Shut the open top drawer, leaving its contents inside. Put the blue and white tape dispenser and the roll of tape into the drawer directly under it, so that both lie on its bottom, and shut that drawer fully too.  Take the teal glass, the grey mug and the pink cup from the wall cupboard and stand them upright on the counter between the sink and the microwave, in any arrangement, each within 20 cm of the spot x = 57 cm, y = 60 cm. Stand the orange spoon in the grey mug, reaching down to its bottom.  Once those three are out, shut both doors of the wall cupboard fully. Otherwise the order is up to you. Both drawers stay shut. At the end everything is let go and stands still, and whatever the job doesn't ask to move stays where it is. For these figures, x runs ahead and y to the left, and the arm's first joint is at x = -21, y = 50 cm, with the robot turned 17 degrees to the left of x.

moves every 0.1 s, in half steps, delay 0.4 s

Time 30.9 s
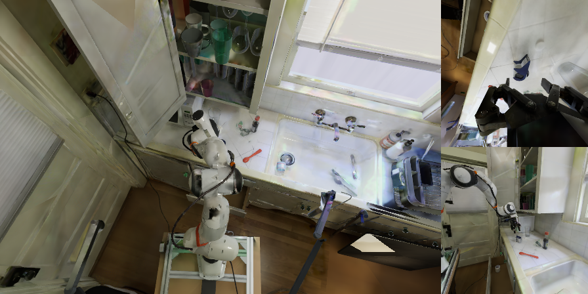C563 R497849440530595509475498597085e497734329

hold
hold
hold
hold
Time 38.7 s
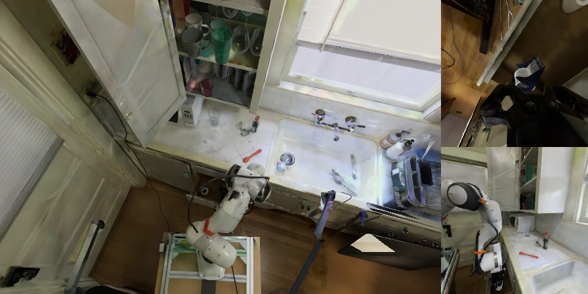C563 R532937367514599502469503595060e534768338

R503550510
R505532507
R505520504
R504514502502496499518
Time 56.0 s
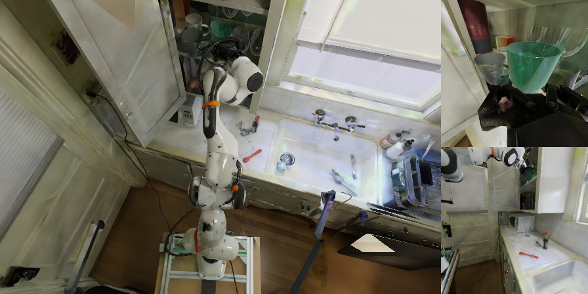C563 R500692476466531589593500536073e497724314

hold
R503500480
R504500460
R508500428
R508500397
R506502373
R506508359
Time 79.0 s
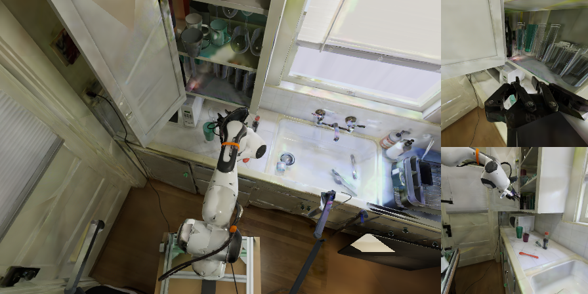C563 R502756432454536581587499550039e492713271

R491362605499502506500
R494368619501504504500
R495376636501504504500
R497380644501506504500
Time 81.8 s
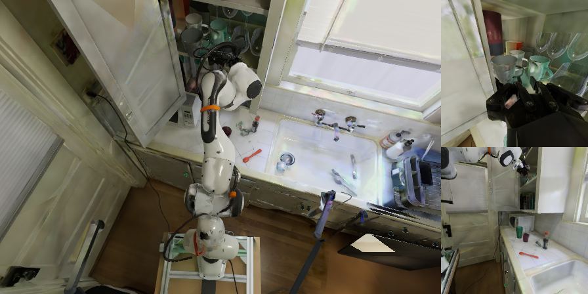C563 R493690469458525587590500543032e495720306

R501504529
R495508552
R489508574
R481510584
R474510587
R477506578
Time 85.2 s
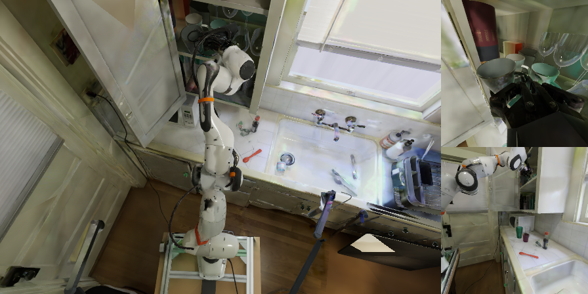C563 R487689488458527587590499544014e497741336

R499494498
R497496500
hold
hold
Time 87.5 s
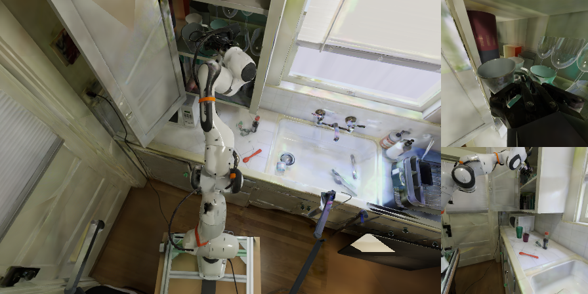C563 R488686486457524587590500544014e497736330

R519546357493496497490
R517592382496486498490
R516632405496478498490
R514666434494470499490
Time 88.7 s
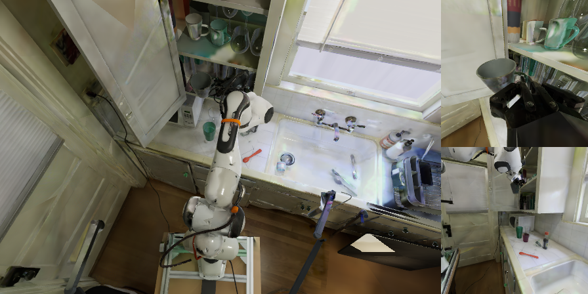C563 R495724451438527574577500564014e495715291

R530646486501474504490
R535642487501478504490
R541642488501480504490
R545640488502482506490
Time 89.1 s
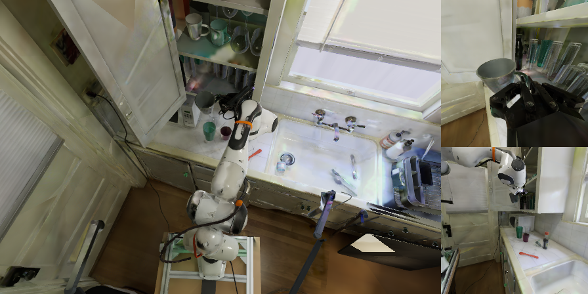C563 R498750447428527564567500575014e498716296

R548640488502484506490
R551640489502488506490
R552640490502490506490
R552640490503490508490
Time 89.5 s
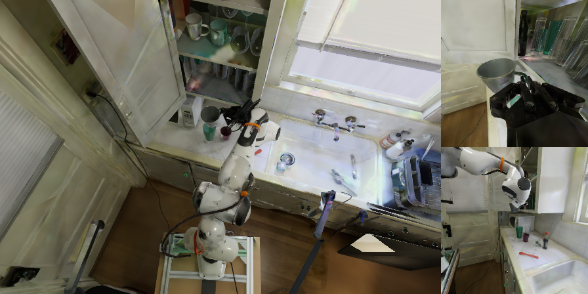C563 R503776445424528558561500579014e502720305

R553638492503490508490
R549642497503490508490
R546644502503490508490
R535644515503490508490
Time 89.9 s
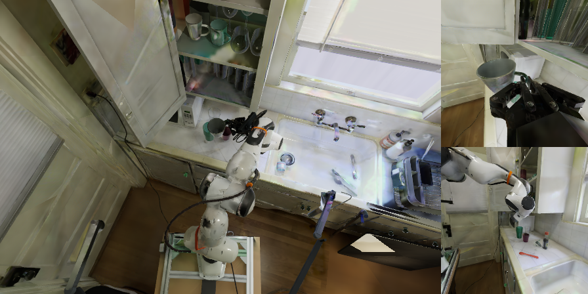C563 R511801443423529557559500581014e508725314

R527644525503490508490
R518630532504490509490
R511614534504490509490
R506584530504490509490
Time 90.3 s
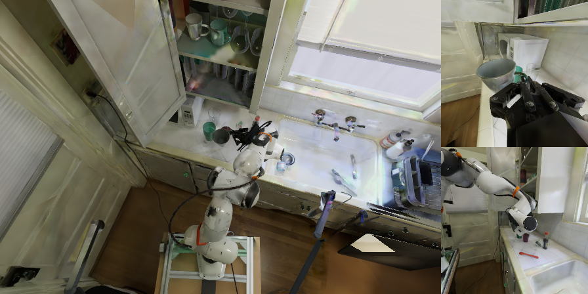C563 R518826440423529556559500581014e514734324

R506560523504490509490
R505538518504492509490
R506528515504492509490
R504520512504492509490
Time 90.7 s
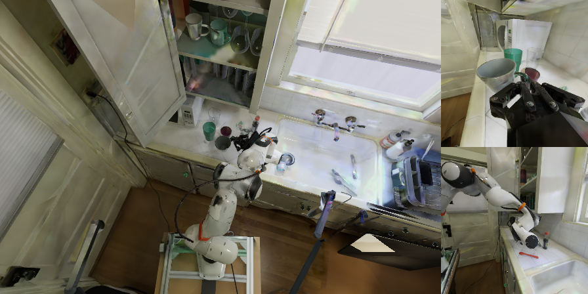C563 R520850442423530556559500581014e519747334

R504524509503492508490
R503524508503492508490
R502522506503494505490
R502522506502494503490
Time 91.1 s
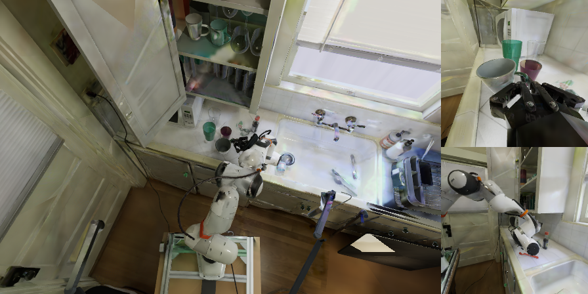C563 R520856443422529556558500581014e521753338

R501522504502494503490
R501524504502492503517
R501526504502492503517
R501524504501494502516
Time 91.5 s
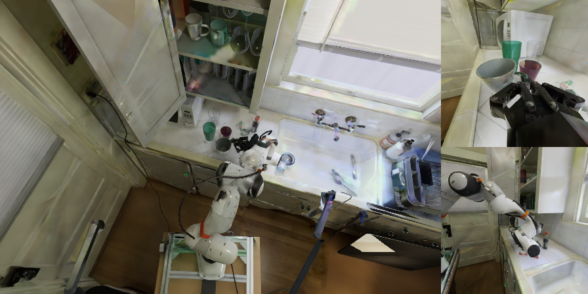C563 R521856444421527556558500581014e522754338

R500516503501494502507
R501504502501494502500
R502498503
R501496502
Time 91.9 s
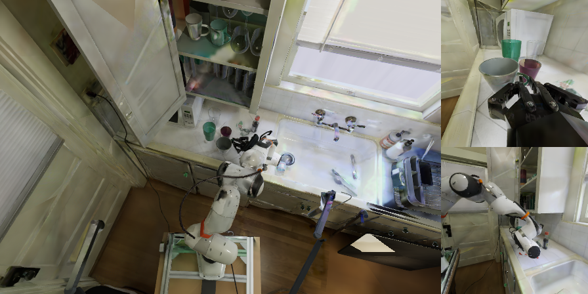C563 R521858444421527555558500582027e522756339

hold
R500502493
R500502493
R498502494
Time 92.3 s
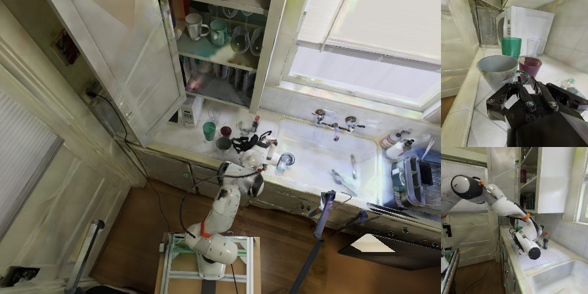C563 R521860445421526555557499582031e523757340

hold
hold
hold
hold
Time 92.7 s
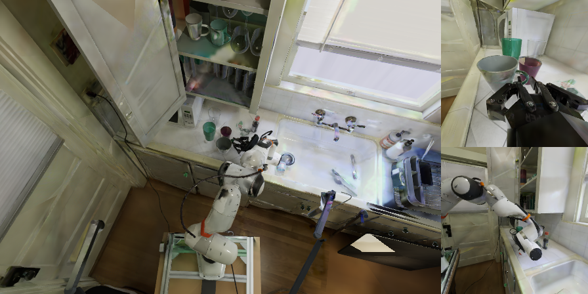C563 R521860445420525554556499583031e524758340

hold
hold
R514494488
R527490476
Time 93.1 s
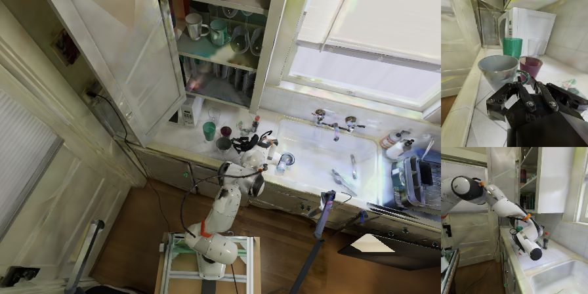C563 R521860444419526553555500583031e524758340

R553480457
R574468442
R571438420500488486505
R558412405502478472505
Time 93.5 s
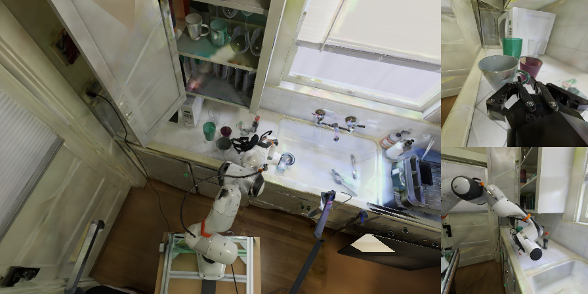C563 R521860444419526553555500584031e524758340

R530386398502466457511
R505370396504460450507
R491370396505456445511
R485378396507456444506
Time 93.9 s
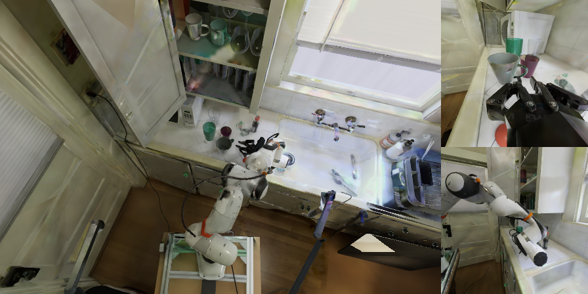C563 R531857435418528550552500586033e527756336

R493404410508456443509
R503428424508456443500
R520464449510458441506
R531492471512458440500
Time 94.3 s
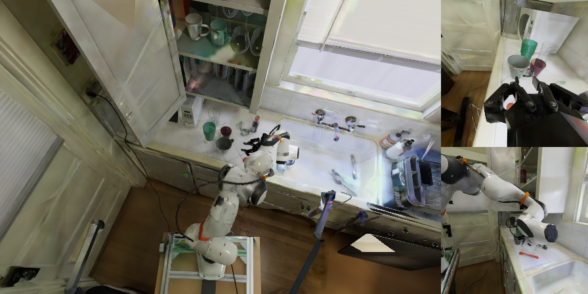C563 R537840422419549531531491595046e522742328

R543520494512458440500
R551538510511458439500
R565558533511458439500
R573570548511456439500
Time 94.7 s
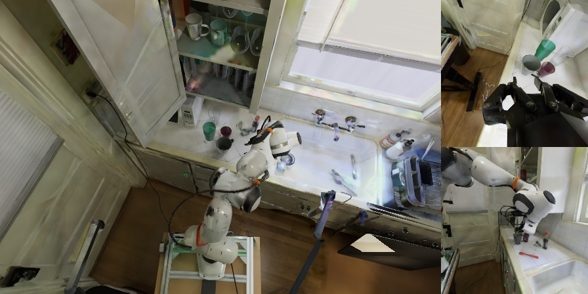C563 R539828411431571513504485599055e514731320

R585588568509456437500
R593604579509456437500
R591608583507458441500
R587604581507460444500
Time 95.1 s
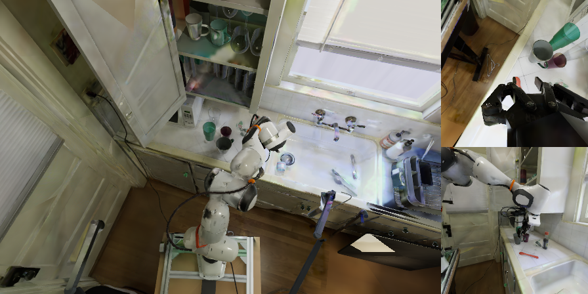C563 R547833412455589504480486597056e510730320

R573582568505466455500
R559560556505472465500
R539532538504480478500
R527512525505486487500
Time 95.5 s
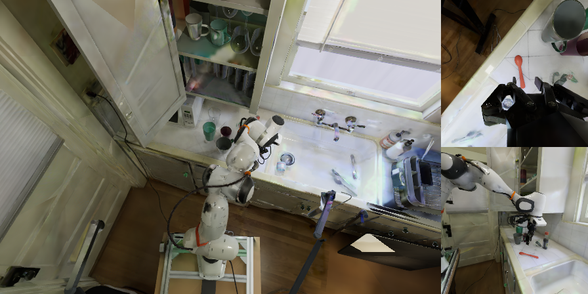C563 R559847421484599500459493591056e508736328

R517500517504490492500
R511494512504490495500
R508496511504490495500
R506498508504490495500
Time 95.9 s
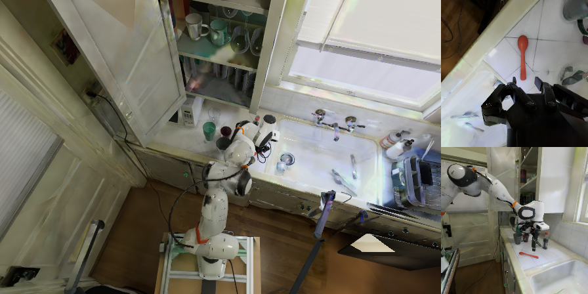C563 R566857428500600499450500586056e507742335

R503500508502494496500
R501502504
hold
hold
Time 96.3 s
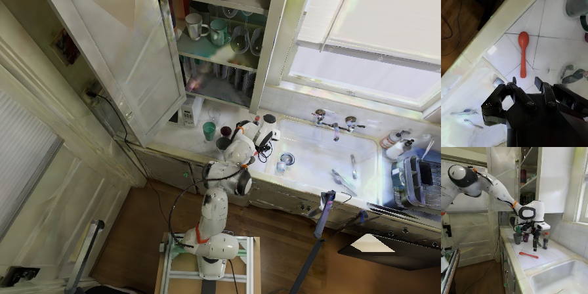C563 R568856429502600500448500585056e507743336

hold
hold
hold
hold
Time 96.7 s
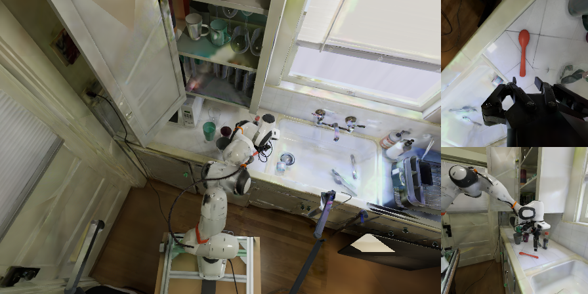C563 R568856429503600501446501584056e506743336

hold
R498518501501498502500
R498536504
R499562506501496502500
R499580508
R499582508
R499576508
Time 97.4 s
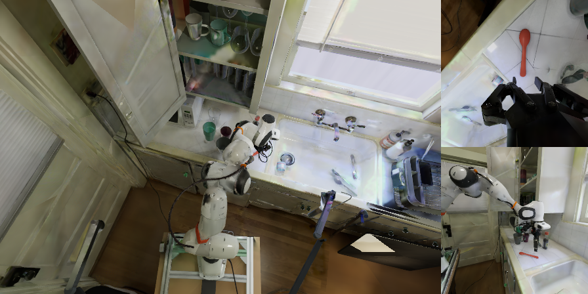C563 R569858429504600501445501584056e506745337

R500556510
R500542510
R499526513503498505500
R499518513503498505500
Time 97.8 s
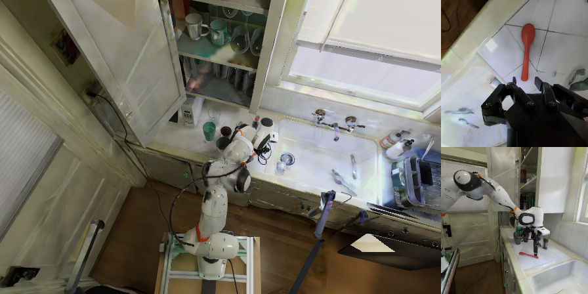C563 R569868429505600500444502583056e507748340

R498512511503500505500
R496510512503500505500
R496508512503500505460
R496510512503500505460
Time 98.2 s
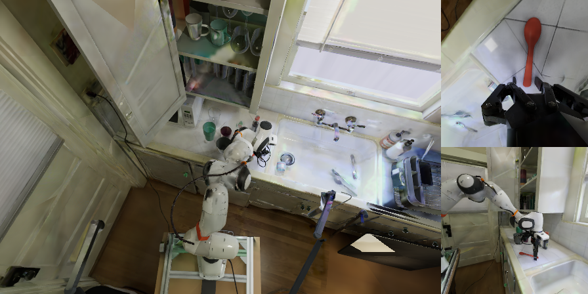C563 R569875429505600500443503582056e508752342

R497512510503500505460
R498514504502500503460
R500516500501502504469
R499516498501502504478
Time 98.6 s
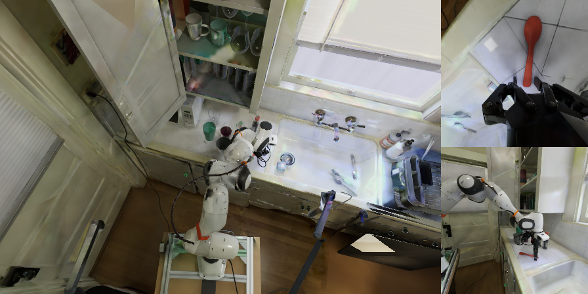C563 R569875430504600500443502582047e508752342

R499516498501502504478
R499516498501500504478
R498502497
R497486495
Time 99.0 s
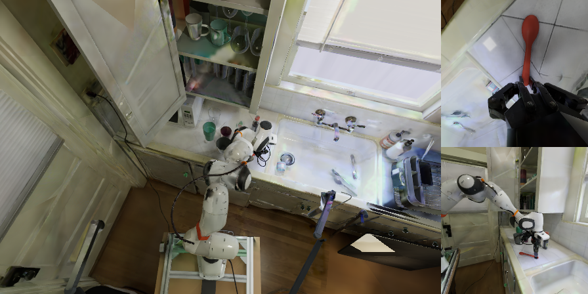C563 R569874431504600501443501582023e508752342

R494464492
R492442489
R491430487
R488426484
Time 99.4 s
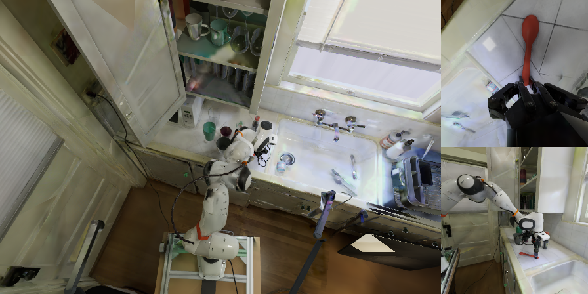C563 R569874431504600502443501582023e508752342

R487444478
R486462473495500503490
R486476473494500502490
R486484473492500503490
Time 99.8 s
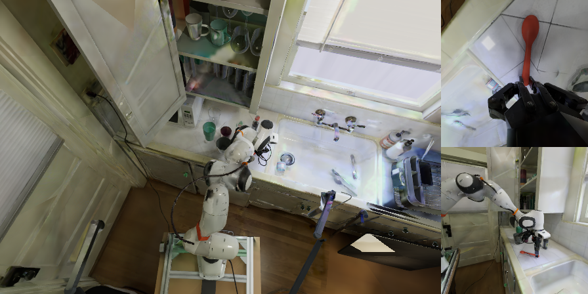C563 R570870432504600504443499582023e508751341

R487484475494500502490
R488482476494500502490
R489482481
R491484487
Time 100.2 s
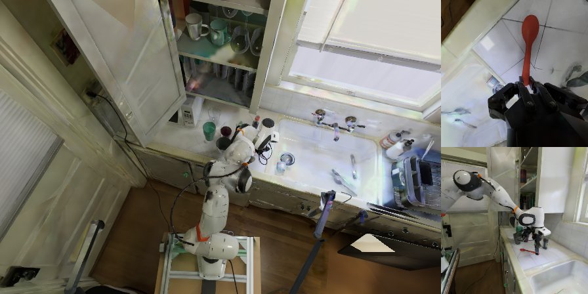C563 R570866432503600505444498583023e508748339

R493490493
R498498497
hold
R501506502
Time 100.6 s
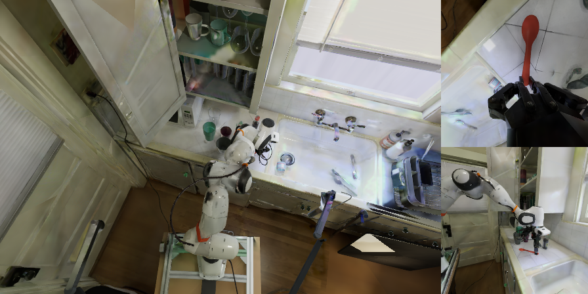C563 R569865430502600503443499582023e508747338

R502504503
R503504505
R503502505
R503502505
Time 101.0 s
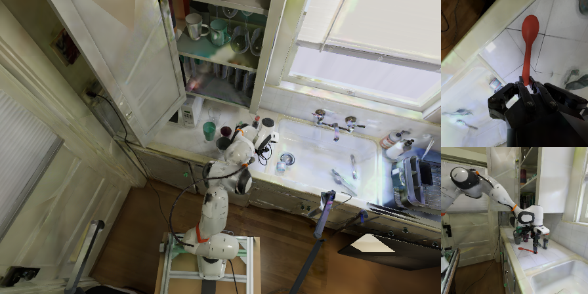C563 R568864428502600502443500582023e508745337

R503502505
R503502505
R503502505
R500484497
R499466488
R487428478504500495490
R471396466505502494490
R445362460512508486490
R426344457516510481490
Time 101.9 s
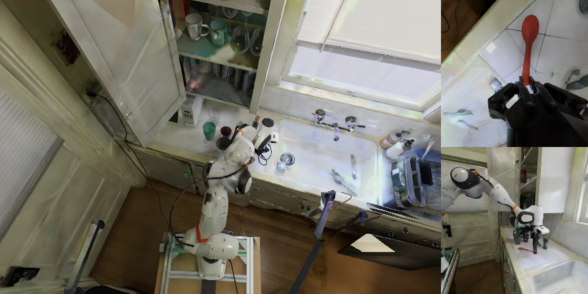C563 R568863428503600502444500583023e507744337

R411336457522512475490
R401338457526514474490
R401344457527514476490
R403348456527514476490
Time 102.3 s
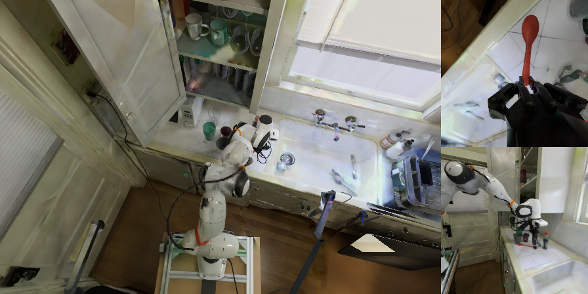C563 R567850427510599504446502584023e503737331

R410350459529512475490
R411350460529512475490
R406360464528512470490
R400368470529512465490
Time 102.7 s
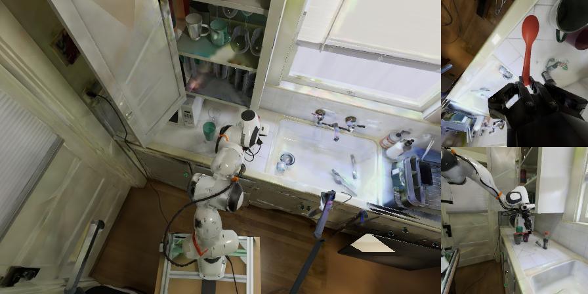C563 R556824425528595512453503588023e496723312

R398418494528506456490
R399464513527502449490
R408528533526498443490
R417572549523494439490
